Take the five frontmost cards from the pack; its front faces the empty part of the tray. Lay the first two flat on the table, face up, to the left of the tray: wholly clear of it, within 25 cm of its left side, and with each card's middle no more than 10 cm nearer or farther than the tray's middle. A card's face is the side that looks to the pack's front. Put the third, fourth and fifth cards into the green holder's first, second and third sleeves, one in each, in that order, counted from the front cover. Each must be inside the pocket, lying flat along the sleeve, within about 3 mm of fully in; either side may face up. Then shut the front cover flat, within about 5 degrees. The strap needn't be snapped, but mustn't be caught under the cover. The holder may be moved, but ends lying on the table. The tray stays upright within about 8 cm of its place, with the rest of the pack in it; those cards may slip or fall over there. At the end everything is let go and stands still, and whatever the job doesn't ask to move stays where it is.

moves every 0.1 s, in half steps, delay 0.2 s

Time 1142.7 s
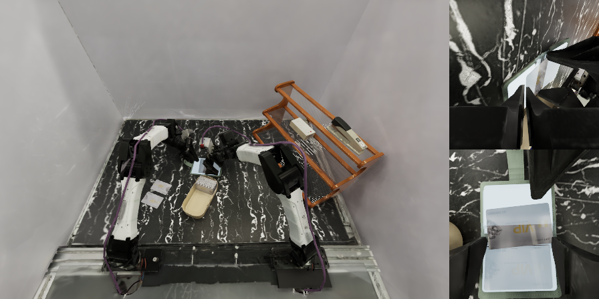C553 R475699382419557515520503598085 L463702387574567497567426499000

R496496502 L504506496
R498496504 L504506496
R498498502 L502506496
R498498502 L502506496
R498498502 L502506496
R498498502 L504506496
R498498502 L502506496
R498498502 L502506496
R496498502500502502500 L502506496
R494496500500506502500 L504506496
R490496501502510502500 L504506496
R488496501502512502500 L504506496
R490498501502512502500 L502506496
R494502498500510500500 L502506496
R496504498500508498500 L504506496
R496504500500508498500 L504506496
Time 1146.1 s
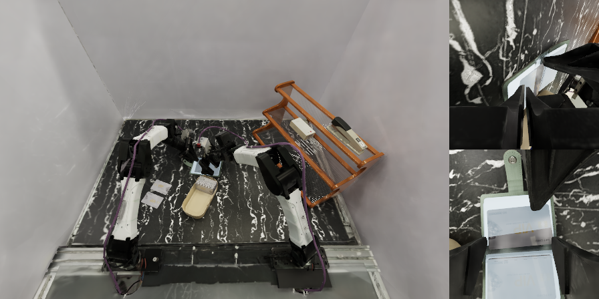C553 R471698382419555520526503597086 L463702387574567497567426499000

R506496496 L506506494
R508490497 L506506494
R508486495498494498500 L506506494
R516486495498492496478 L504506496
R522486494498488496478 L504506496
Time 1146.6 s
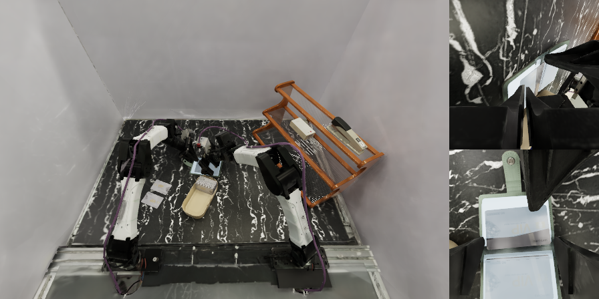C553 R471698382419555521526501597092 L463702387574567497567426499000

R524486498498490496484 L504506496
R532492494494490496480 L504506496
R535500486488488495482 L504506496
R539504483486488495487 L504506496
R539506481484490495500 L504506496
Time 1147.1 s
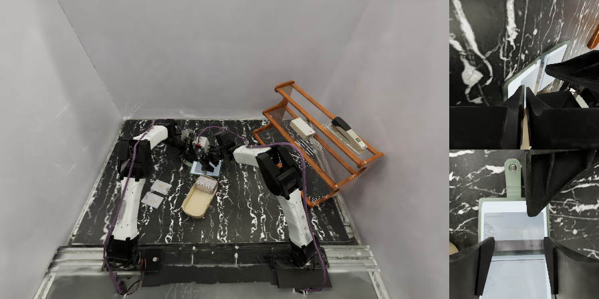C553 R470696383418553520521496598059 L463702387574567497567426499000

R537510477481492493500 L504506496
R532512474479494493500 L502506496
R530512472477496494500 L502506496
R530514472477496492500 L502506496
R530512472477496492500 L504506496
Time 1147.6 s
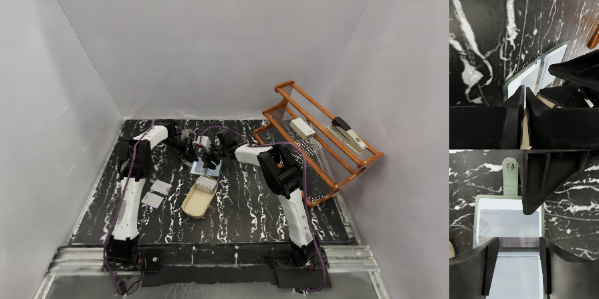C553 R471695384417552519519493598052 L463702387574567497567426499000

R530512472477496492500 L504506496
R530514472477498492500 L504506496
R526514474479498491500 L502506496
R520516473481498491500 L502506496
R514516473485498491500 L502506496
